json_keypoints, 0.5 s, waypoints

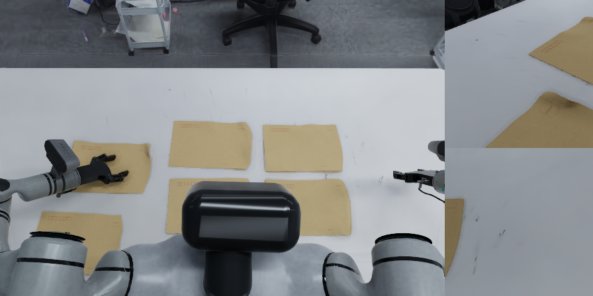R 311 -500 76, 50 5 -86, 9 -100 0, 64. L 349 323 17, 52 -57 -64, -74 -67 0, 63. Camera -49 7 944, 45 1 -89, 1 -100 0
{"right": {"points": [251.1, -505.5, 180.1, 307.4, -457.8, 76.6, 315.0, -541.6, 76.3]}, "left": {"points": [287.3, 391.4, 93.4, 318.3, 294.8, 17.1, 380.0, 350.3, 17.0]}}

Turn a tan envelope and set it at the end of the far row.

{"right": {"points": [251.3, -505.2, 180.3, 307.6, -457.5, 76.7, 315.1, -541.4, 76.4]}, "left": {"points": [318.5, 376.2, 94.8, 347.9, 280.0, 16.9, 410.9, 335.9, 17.2]}}
